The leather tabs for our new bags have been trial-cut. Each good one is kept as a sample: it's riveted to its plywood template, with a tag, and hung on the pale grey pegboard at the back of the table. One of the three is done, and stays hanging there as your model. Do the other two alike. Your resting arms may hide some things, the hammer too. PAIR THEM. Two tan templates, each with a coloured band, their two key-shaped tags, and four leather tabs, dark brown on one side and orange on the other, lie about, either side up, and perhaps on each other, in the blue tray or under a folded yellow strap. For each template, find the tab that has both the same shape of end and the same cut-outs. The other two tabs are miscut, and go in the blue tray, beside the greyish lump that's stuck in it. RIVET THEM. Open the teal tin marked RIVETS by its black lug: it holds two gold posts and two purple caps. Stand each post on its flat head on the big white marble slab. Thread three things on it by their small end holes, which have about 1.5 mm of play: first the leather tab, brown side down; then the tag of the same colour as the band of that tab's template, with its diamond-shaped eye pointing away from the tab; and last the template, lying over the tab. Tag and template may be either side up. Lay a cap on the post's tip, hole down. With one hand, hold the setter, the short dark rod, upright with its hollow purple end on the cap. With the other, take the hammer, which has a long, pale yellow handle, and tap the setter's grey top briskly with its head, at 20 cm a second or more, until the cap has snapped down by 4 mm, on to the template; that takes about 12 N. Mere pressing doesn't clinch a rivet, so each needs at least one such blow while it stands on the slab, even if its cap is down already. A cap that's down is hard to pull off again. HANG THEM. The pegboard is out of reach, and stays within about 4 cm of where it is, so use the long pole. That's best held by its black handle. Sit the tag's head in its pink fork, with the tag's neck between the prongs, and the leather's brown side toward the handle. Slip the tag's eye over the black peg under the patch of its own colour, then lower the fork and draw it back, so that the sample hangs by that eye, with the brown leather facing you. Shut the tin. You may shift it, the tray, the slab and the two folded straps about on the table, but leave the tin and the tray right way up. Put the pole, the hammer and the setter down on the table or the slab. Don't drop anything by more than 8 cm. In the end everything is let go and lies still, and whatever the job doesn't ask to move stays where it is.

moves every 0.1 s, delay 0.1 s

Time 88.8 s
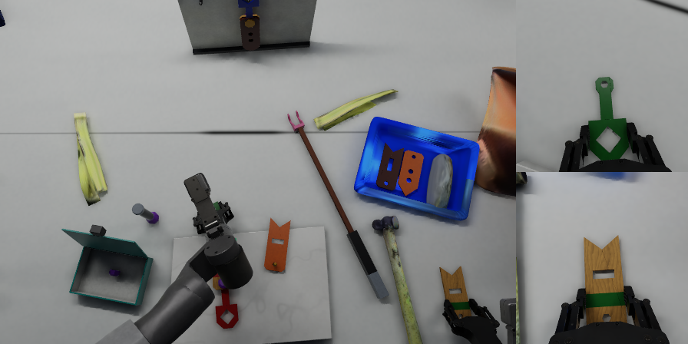C572 R608712241499574567600499503047e630609141 L468712294475580554591500542047e432634204

hold
hold
L499493501
L499484502
L507467498504505500490
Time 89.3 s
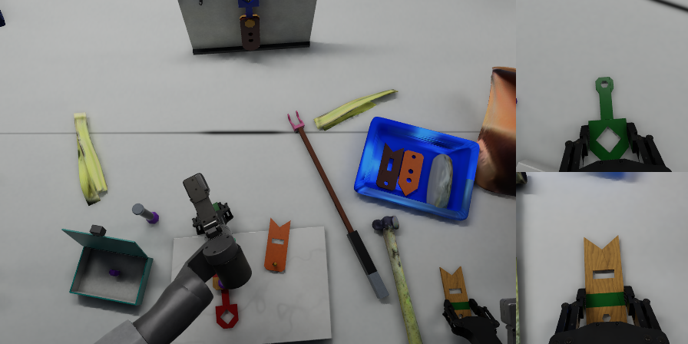C572 R608712241499574567600499503047e630609141 L467711293475581553591501542047e429633204

L514454494508510500490
L525462476510518501490
L533473462511524502490
L535487449506524502490
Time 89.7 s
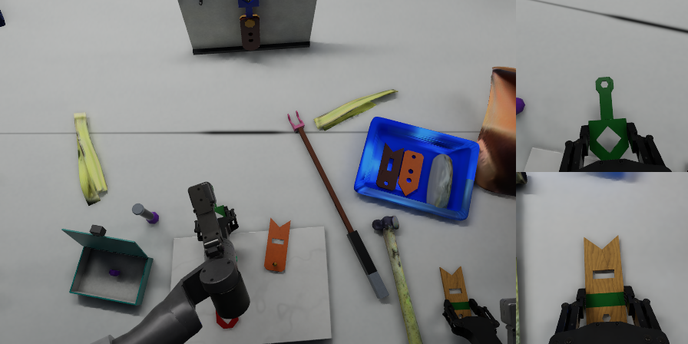C572 R608712241499574567600499503047e630609141 L476697284488573567598499520047e419629202

L532491447501522502490
L528494446497520502490
L525495446495518502490
L520497454494515501490
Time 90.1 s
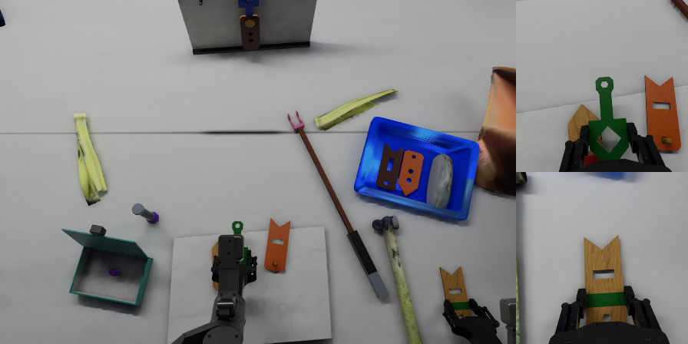C572 R608712241499574567600499503047e630609141 L488696261505576565600501491047e411627199

L517498462495512500490
L511497476497507500490
L507498485498505500490
L503497496e500491502
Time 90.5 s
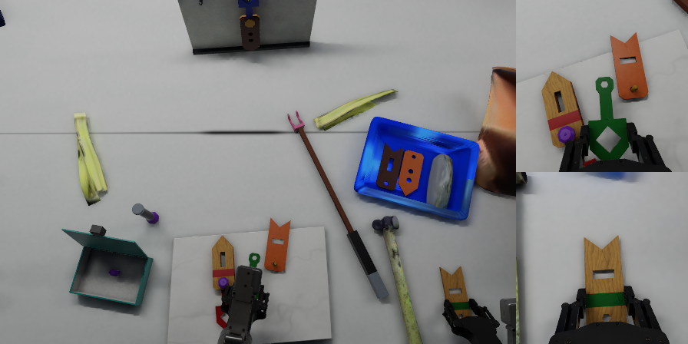C572 R608712241499574567600499503047e630609141 L493697249512581558598501478047e409626198

L501497500e500491502
L501495503
L502496502
L502497502
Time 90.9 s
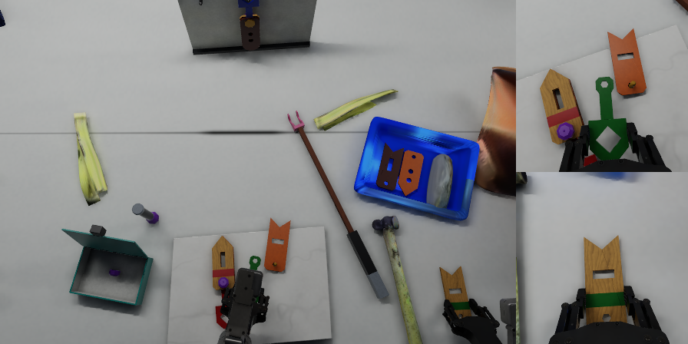C572 R608712241499574567600499503047e630609141 L493696248513581558597501478047e409624198

L502497502
L502498501
L501498501
hold
hold
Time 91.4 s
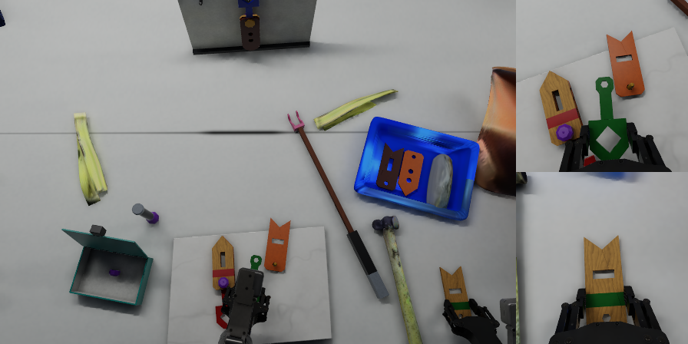C572 R608712241499574567600499503047e630609141 L493696249513580558597501477047e410624199

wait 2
L511500498
L522501496499500500490
L527506494
L524509495499500501490
L514509497e518494509
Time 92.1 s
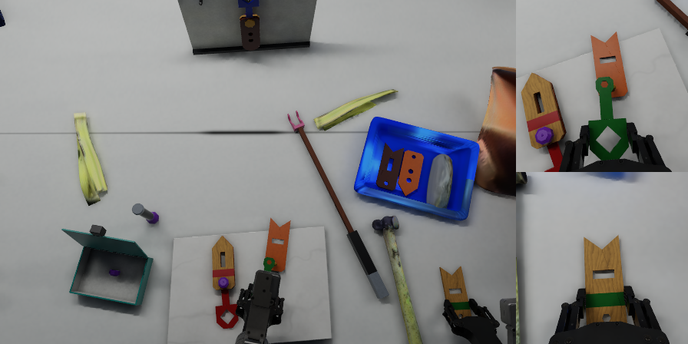C572 R608712241499574567600499503047e630609141 L502697247513581558597501477047e416625202

L504508499e509488506
L498503502
L499502500
hold
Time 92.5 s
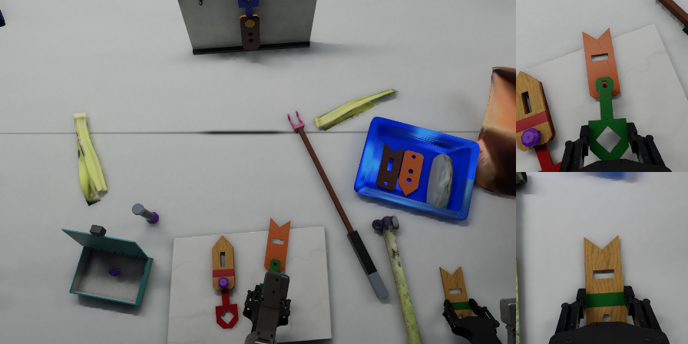C572 R608712241499574567600499503047e630609141 L503699247512581557597501477047e420623204

hold
L500503500
L500505500
L500507499
L500509499e503494503
L500507499e504491503
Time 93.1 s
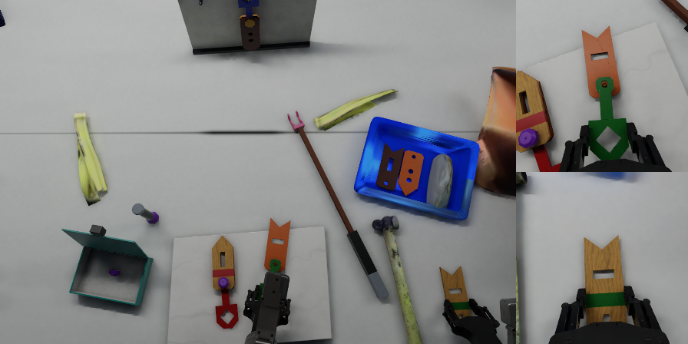C572 R608712241499574567600499503047e630609141 L504702246513581557597501477047e420623204

L499504501
L499506501
L499506500
L500507499
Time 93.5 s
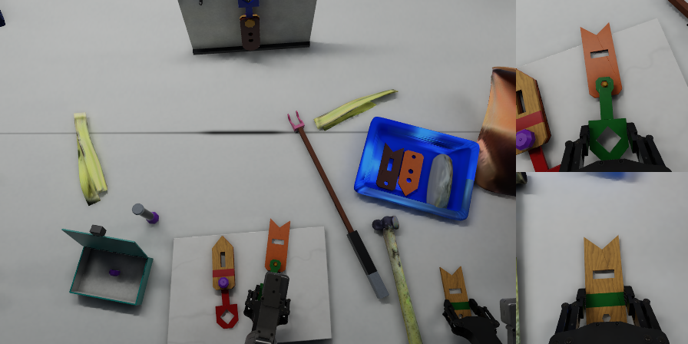C572 R608712241499574567600499503047e630609141 L503704247512581557597501477047e421622205

L500507500e504495502
L500506499e504493503
L499501501
hold
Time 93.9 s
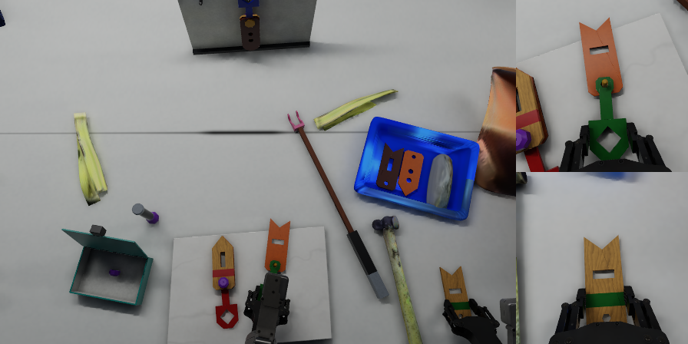C572 R608712241499574567600499503047e630609141 L503706246512581557597501477047e422621205

hold
hold
hold
R500491499 L500501500499500500514
R500482499 L500500500500500500511
